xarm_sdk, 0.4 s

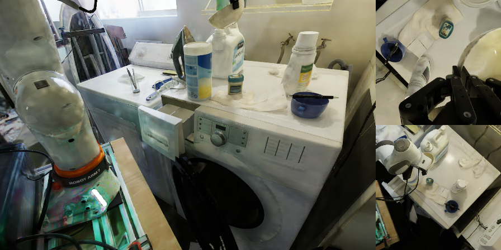R 614 84 326, 19 -12 -97, 13 99 -10, 5. Camera 89 -482 354, 38 73 -57, 86 -51 -8
arm.set_servo_cartesian([614.1, 84.1, 326.0, -174.2, 11.7, 173.5])
arm.set_gripper_position(53)

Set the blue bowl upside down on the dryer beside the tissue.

arm.set_servo_cartesian([553.5, 183.0, 401.3, -156.4, 24.6, 186.9])
arm.set_gripper_position(4)
